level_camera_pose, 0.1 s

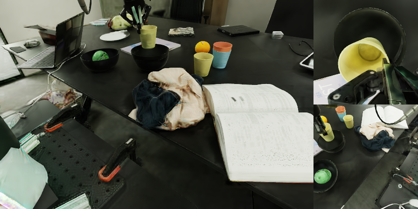R -76 201 790, 12 99 5, -90 13 -41, 4. Camera 371, -2 59 81, 100 3 0
R481550447512599505410513459004

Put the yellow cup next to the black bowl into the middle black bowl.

R482553447513599506410514459000
